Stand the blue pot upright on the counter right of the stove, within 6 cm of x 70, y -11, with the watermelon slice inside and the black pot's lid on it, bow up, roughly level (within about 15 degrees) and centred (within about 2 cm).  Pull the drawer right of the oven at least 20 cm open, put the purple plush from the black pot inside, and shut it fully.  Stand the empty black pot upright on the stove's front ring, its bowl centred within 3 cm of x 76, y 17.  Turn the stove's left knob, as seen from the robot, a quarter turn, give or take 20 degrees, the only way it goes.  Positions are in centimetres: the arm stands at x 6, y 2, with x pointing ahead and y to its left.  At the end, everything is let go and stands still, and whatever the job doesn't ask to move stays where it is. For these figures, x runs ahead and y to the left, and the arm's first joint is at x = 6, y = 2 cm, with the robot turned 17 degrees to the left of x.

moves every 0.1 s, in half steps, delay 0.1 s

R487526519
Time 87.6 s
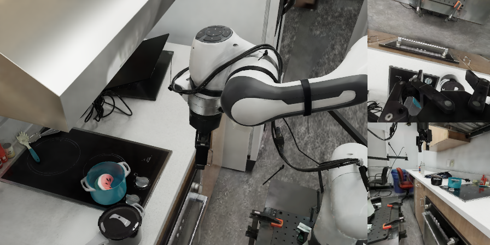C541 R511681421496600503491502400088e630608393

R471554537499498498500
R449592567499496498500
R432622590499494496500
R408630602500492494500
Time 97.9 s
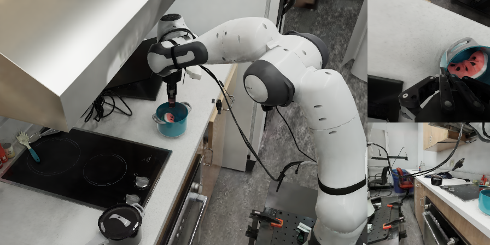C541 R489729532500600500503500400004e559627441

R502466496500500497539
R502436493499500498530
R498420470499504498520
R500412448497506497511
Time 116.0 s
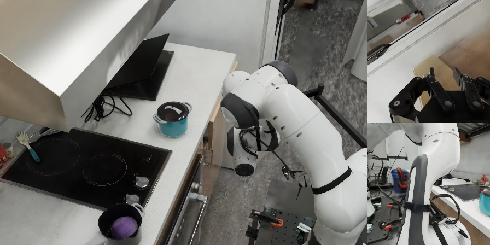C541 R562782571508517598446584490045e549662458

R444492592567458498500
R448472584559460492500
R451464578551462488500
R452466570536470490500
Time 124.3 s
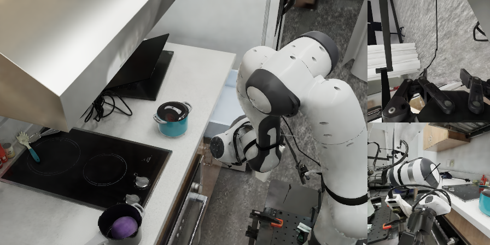C541 R585760502571554545458584466070e559619425

R331436415480524514500
R323436425482526516500
R315436434484528519500
R311436438484530519500
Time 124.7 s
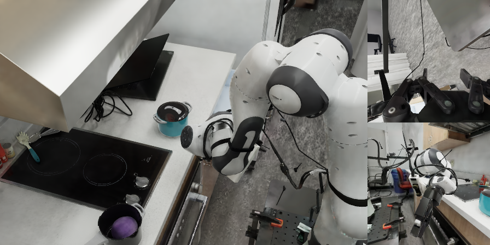C541 R563752486573562530449578463070e564613417

R308436440487532522500
R305438440488532523500
R301438438489534525500
R298438438491538526500
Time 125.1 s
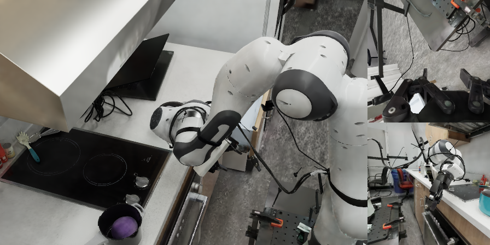C541 R539742474570570515437570466070e564613414

R295440435495540528500
R294444434499544530500
R296452427503548531500
R295456420504552533500
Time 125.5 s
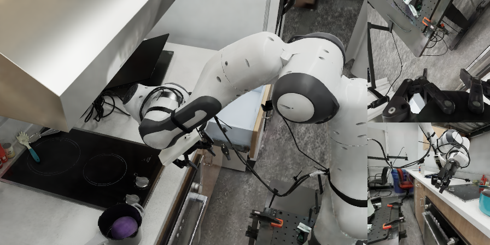C541 R515731463560580500422558477070e563613413

R300460407507556536500
R304462399511558538500
R314466383515560540500
R319470370519562544500
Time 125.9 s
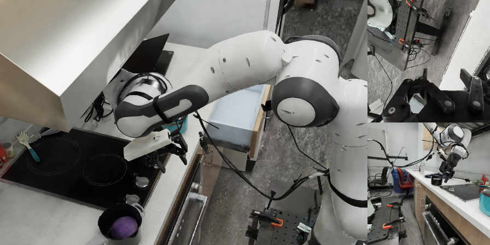C541 R491723449544589490410544500070e561613410

R336478353522564547500
R352480342524566550500
R382490340522562547500
R408496345519556544500
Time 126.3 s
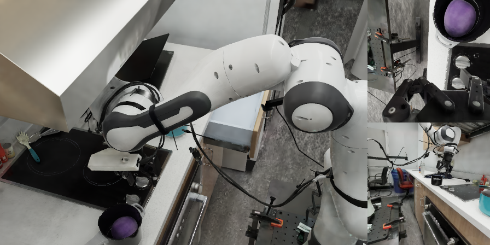C541 R470720428522597493407523530070e564612405

R432502371515548537500
R447504401515540530500
R462502446510528521500
R469500476504518515500
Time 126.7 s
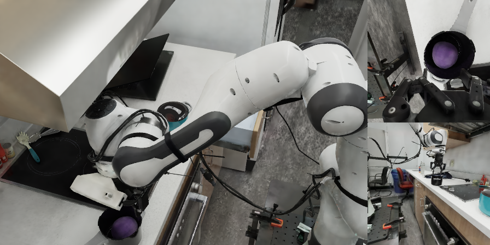C541 R462720408506600499413506549070e569609400

R471498496502512512500
R470498505501510510500
R470496505502508509500
R470498505502508509500
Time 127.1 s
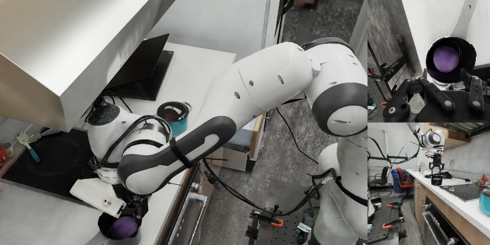C541 R462721406504600500415503553070e570608399

R476498502501506507500
R480500498
R486502496
R490504495
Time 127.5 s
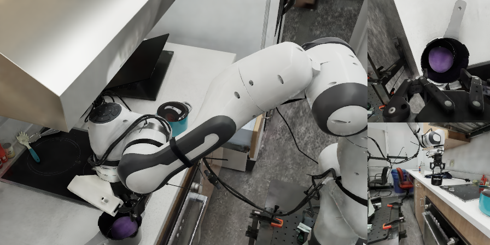C541 R460720407500600500416500555070e570608399

R493504498
R494504500
R494504500
R494502500
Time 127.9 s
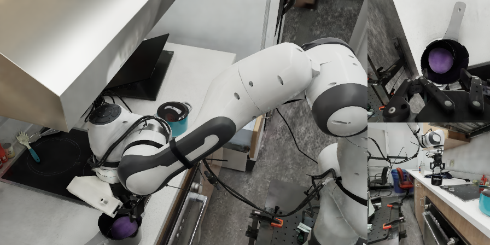C541 R459720406500600500417500555070e570608399

R494500500
R494498500
hold
hold
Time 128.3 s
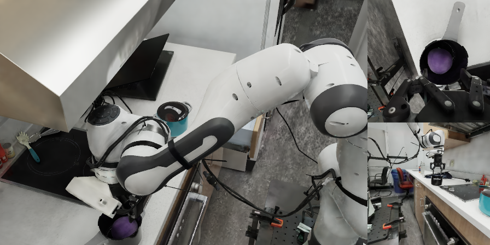C541 R459720406500600500417500555070e569609399

hold
hold
hold
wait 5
R507524502499504498500
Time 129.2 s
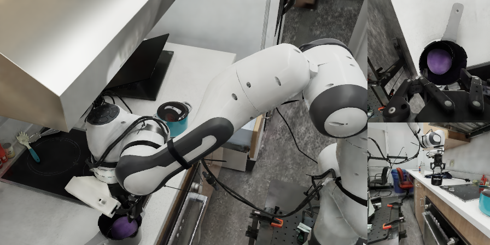C541 R458720406500600500417500555070e569609399

R508548504499510498500
R508568504502510499500
R505580503501508502500
R504580502503506503500
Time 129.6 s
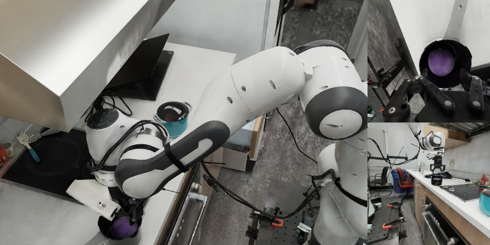C541 R459725406502600500418502557070e567610399

R503574500
R502556499
R500540497
R500522497
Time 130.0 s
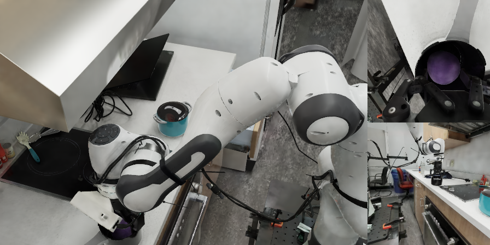C541 R459736407503600500419502558070e562612398

R502512496
R503510497
R505510496
R505510496
R503510497
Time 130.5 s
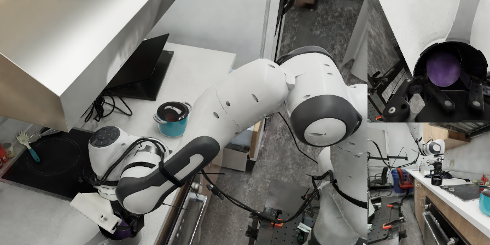C541 R459737407502600500419501559070e561613398

R506510498
R509510498
R510510497
R510510497
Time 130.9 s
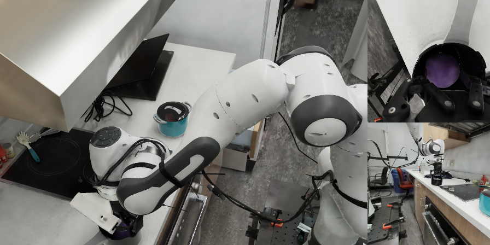C541 R458737407501600501419500559070e561613398

R512508498
R512508498
R512508498
R512508498
R512508498
R512508498
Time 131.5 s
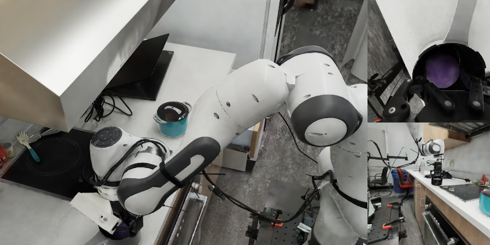C541 R458737407500600501419500559070e562612398

R512508498499500498460
R512508498499500498460
R512508498499500498460
R510506499499500498460
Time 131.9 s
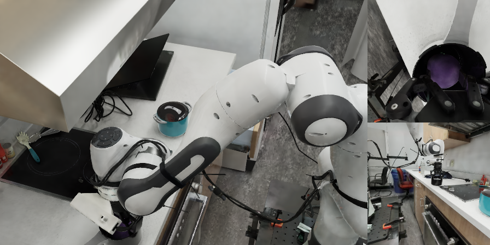C541 R458737407500600500419500559057e562612398

R512504498499500498460
R512504498499500498460
R512468498499500498460
R510434499
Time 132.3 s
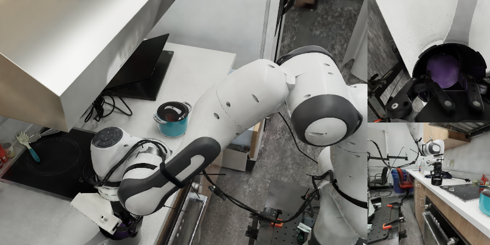C541 R458737407500600500419500559056e562612398

R510394499
R507358499
R504348502
R502356506
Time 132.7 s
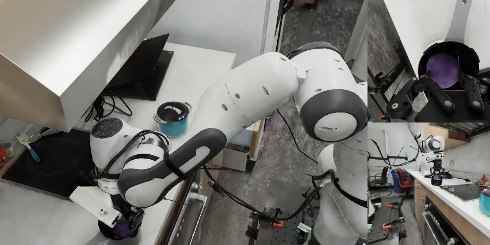C541 R459728406500600498420501560055e566610399

R502396509
R500436513506498498490
R499464514507498496490
R497476515507498496490
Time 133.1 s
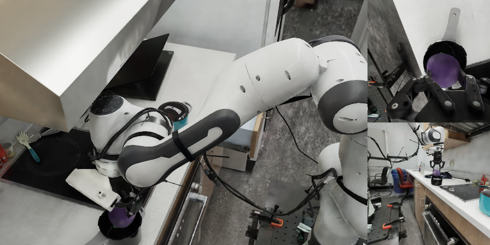C541 R460715405499600497420501559055e573607400

R496478514507500496490
R496478514507500496490
R493478511506500498490
R492484506
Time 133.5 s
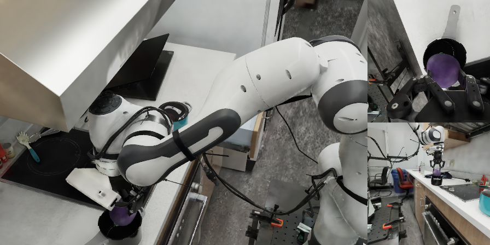C541 R460714406500600499420501559055e573607400

R495490504
hold
hold
R500504500
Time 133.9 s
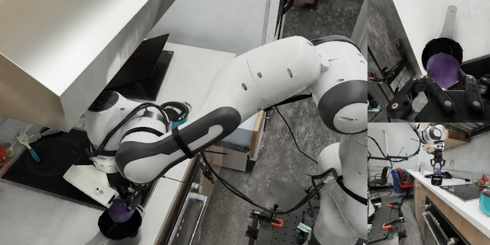C541 R459712407501600500419500559055e573607400

R500504500
R500504500
R500504500
hold
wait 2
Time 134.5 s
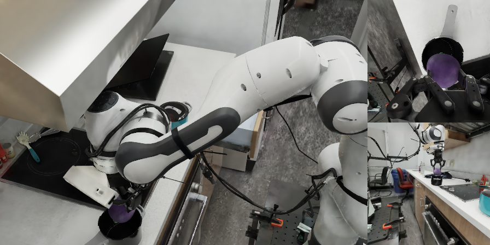C541 R460712407501600500419501559055e573607400

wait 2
R522502529495496497490
R545504559489490493490
R578508601482484489490
R605508626476480487490
R622506638471476485490
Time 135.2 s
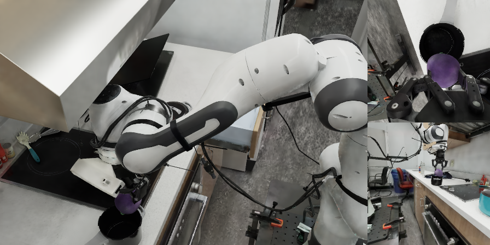C541 R464714417506600498417506556055e573607402

R630504634469474485490
R627504628467474486490
R623506624468472488490
R618508623470470489490
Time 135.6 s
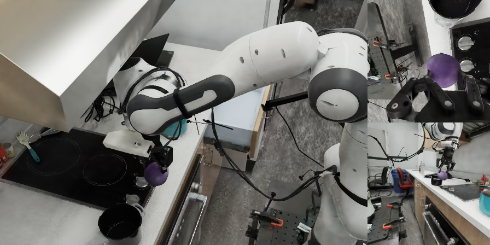C541 R483716442517598489413520546055e575607408

R609512625472470489490
R601516632477468491490
R595518640479466491490
R590518649485462492490
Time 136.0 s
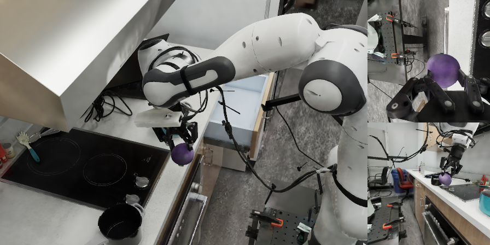C541 R501717463524595480410530531055e575608413

R591516656488460492490
R588516662494458492490
R586514663496456495490
R586512666503456500490
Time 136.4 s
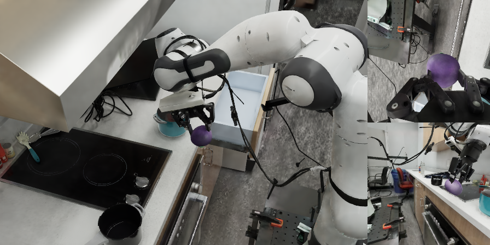C541 R516720486531593480407534513055e571611419

R583512668507454505490
R583516671516456510490
R583518671523458515490
R586532666527466516490
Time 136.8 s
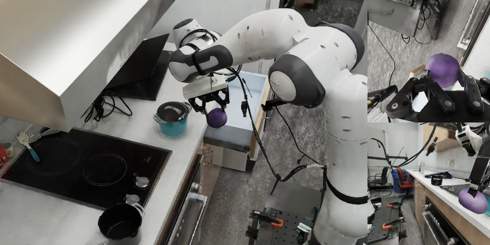C541 R529723512532594491405532496055e569613425

R591548656530472517490
R592576639529482512490
R593598628526490506490
R585622612524498501490
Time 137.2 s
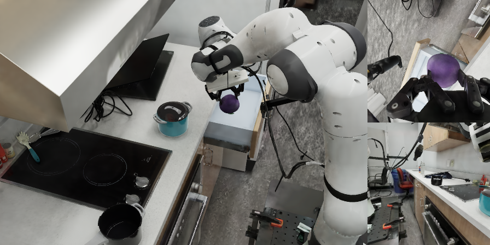C541 R543729536525596509404526491055e570616431

R577640603522502495490
R566656593518508490490
R555666587515512490490
R542660580512514490490
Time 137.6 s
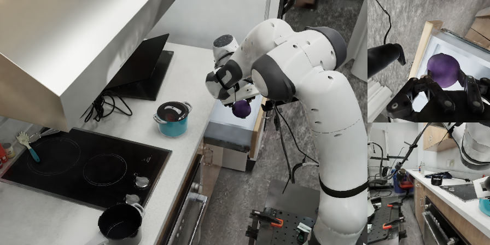C541 R557749550529594517405530496055e564625441

R531650576512514490490
R519622568511512491490
R518598555508512491490
R512560542506508495490
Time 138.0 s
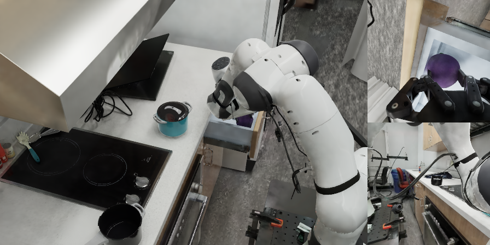C541 R563771558536591519407536504055e556640452

R507528530504504499490
R505506522
R503496516
R502494512
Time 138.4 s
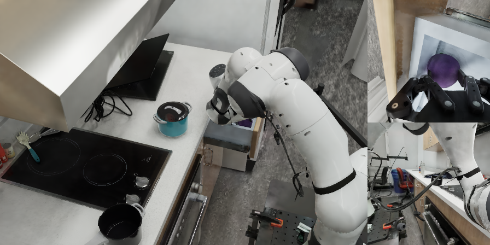C541 R564777561539590520408538506055e553648455

R499496508
R498496507
R500498506
R498498504
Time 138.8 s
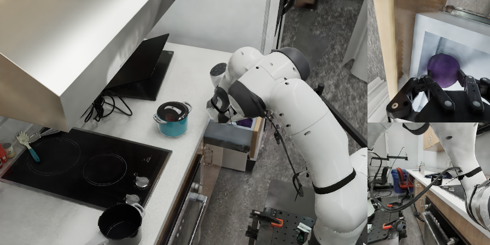C541 R564777562538590520408537508055e554648456

R500498503
hold
hold
hold
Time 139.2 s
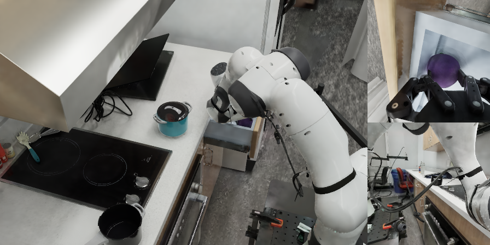C541 R564776562537590520407537507055e554648456

hold
hold
R500500500500500500527
R500498500500500500527
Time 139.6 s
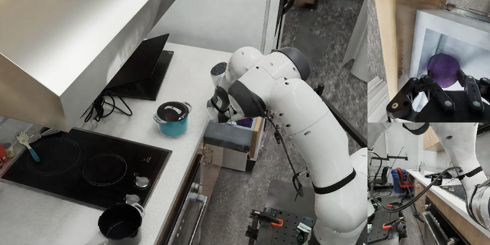C541 R564776563537590521407537507055e554648456

R499498498500500500527
R500498497500502500521
R494466487499494498511
R485434476499488498500
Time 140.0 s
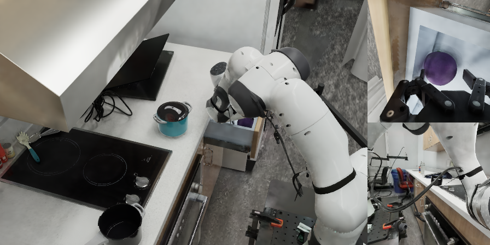C541 R563776563536591522407536506081e554647455

R469394458497476500500
R451362436495466504500
R441356403489454509500
R438360377486448514500
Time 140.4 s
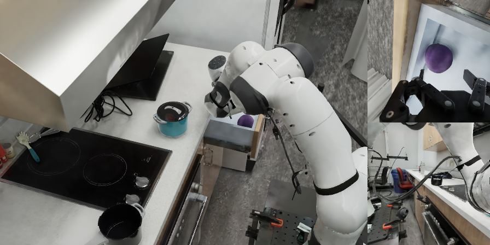C541 R558765563534590526407536496082e555640451

R446396349481442521500
R448428331479438528500
R468470314479442534500
R486498307480448538500
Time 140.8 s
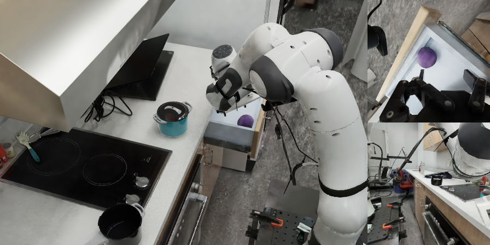C541 R549751548519595525409527468082e565623440

R513518308484458537500
R532530315487468534500
R558538333495476525500
R575544347499480517500
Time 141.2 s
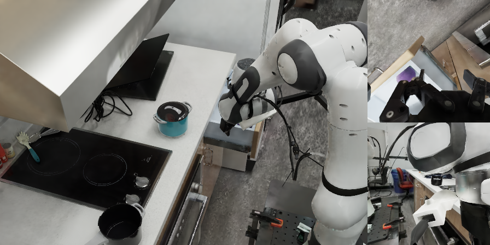C541 R550757524498598518414508449082e578614435

R590552384504474505500
R599560416507468496500
R596574465512452487500
R588594504514438480500
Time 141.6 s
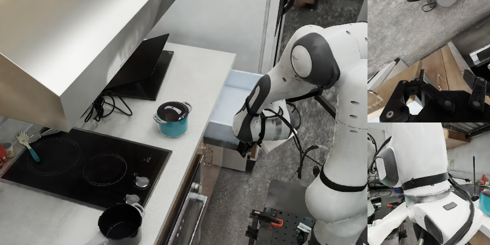C541 R564767508493598518422506438082e585613437

R563606541519424482500
R537614563520416486500
R510598570522422495500
R491580570521430503500
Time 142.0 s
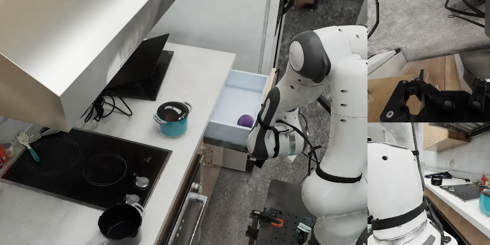C541 R576780512495597525450519416082e589622451

R467550557518450509500e570572577
R449526546513464512500e561552550
R427506538510476515500
R416494534509482516500
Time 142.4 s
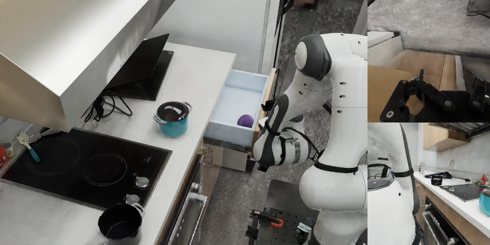C541 R575789519486595529472524407082e597633463

R391490538508484519500
R369492540507482523500
R343490550508478528500
R324490555507476530500
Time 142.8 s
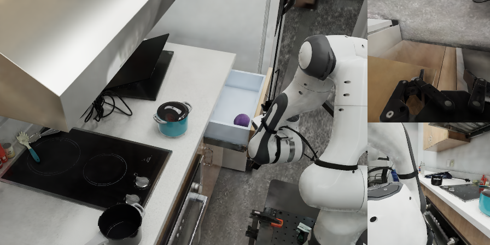C541 R566790523479593530475525406082e600637466

R315490557507476530500
R312488557507476530500
R323488554506478529500
R331488552506480529500
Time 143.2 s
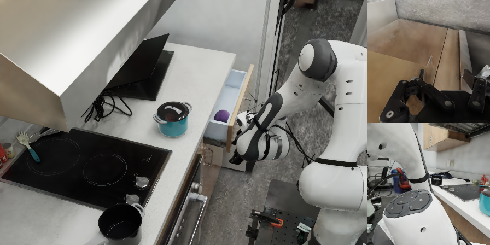C541 R545789530465588530481525405082e602644471

R360490543504484523500
R387492533504488517500
R416492524502490512500
R433492517501492507500
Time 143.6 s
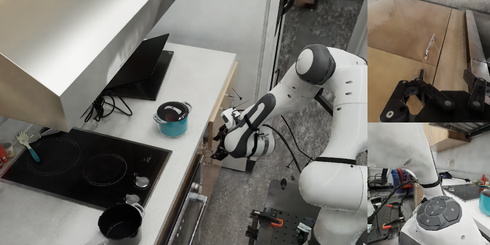C541 R528789536455584530483525405082e602651475

R449492512501492504500
R458490507501492502500
R463490503501492502500
R466490500501494502500
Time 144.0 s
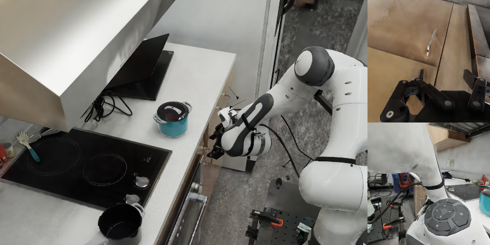C541 R525789537453583530483525405082e602653476

R466490500501494502500
R466490500501494502500
R467490499501494502500
R472490498
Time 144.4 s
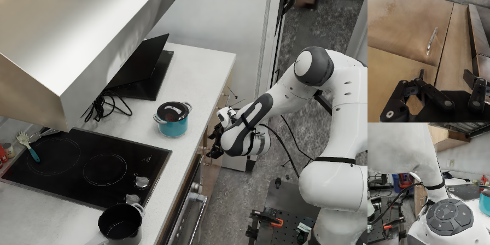C541 R523789538453583530485526404082e601654476

R482492497
R492496496
R492496496
R492496496
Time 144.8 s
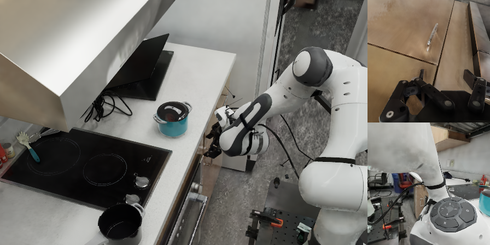C541 R521789538452583529486526404082e601654476

R492496496
R492496496
R492496496
R492496496
R492496496
R492496496
R492496496
R527494482497500500506
R561494467496502498506
R593486437489508493505
R627478408481518487500
